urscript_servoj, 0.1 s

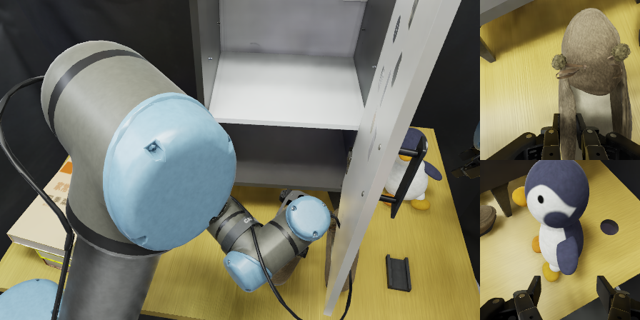R joints -101 -119 -108 -35 120 -72, 594 -462 168, 23 48 -85, 89 -45 0, 70. L joints -133 -116 -131 -15 112 -28, 329 -3 89, 38 15 -91, -19 -95 -24, 22. Camera -198 7 926, 69 9 -72, 14 -99 1
servoj([-1.7579, -2.0683, -1.8872, -0.6149, 2.0903, -1.2653]) # right
rq_move(52) # right
servoj([-2.3217, -2.0267, -2.2777, -0.2542, 1.9514, -0.4888]) # left
rq_move(192) # left

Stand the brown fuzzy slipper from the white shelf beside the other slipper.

servoj([-1.7579, -2.0683, -1.8872, -0.6137, 2.0902, -1.2643]) # right
servoj([-2.3118, -2.0911, -2.2669, -0.1949, 1.9546, -0.4783]) # left
rq_move(255) # left
